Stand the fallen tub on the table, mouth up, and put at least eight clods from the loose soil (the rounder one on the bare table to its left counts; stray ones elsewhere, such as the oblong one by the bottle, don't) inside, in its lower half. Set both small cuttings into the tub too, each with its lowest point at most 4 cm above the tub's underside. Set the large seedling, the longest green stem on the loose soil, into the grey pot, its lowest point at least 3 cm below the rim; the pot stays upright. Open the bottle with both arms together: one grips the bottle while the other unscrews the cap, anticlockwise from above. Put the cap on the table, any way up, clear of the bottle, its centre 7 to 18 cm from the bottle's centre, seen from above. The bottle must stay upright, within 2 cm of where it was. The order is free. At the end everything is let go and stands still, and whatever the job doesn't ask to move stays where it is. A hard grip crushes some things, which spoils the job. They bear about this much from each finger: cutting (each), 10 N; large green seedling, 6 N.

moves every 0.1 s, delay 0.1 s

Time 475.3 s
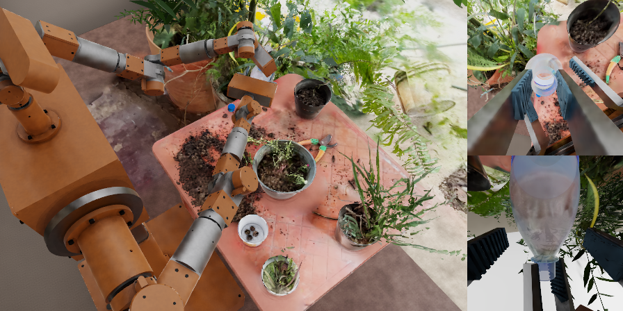C558 R530740492529523593405496531088e498698349 L531733493524589539559519421026e443700459

L501498508497499501500
L502498508497500501500
L503498512495500501500
L501498510496499500500
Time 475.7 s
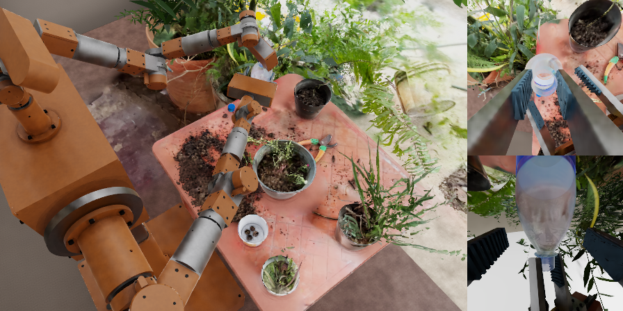C558 R530740492529523593405496531088e498698349 L532732497523591533559514420026e444695461

L501498510496500500500
L502500510496500501500
L502499511496499501500
L501499506
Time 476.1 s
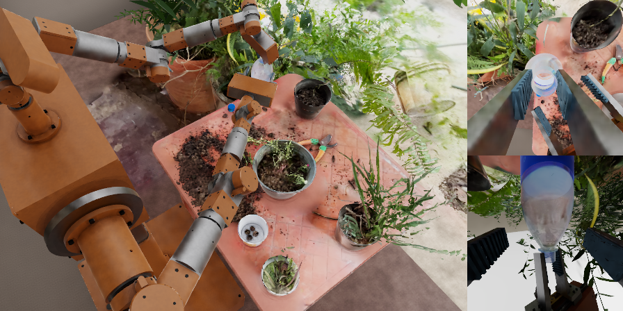C558 R530740492529523593405496531088e498698349 L533732501522593528559510420026e445690463

L501499506498500500500
L502500507497500501500
L501499508497500501500
L501499507498500501500
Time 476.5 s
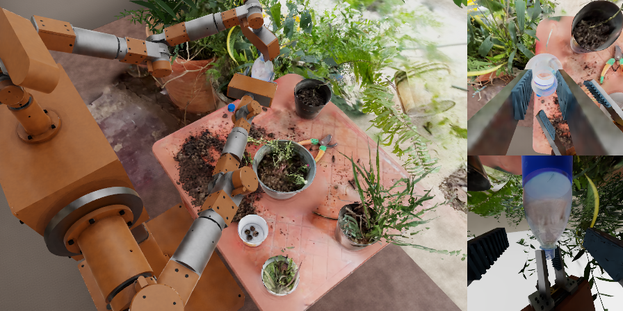C558 R530740492529523593405496531088e498698349 L533732504521594525559508420026e446687465

L501500504
L501500504498500500500
L501500505
L500499505498500501500
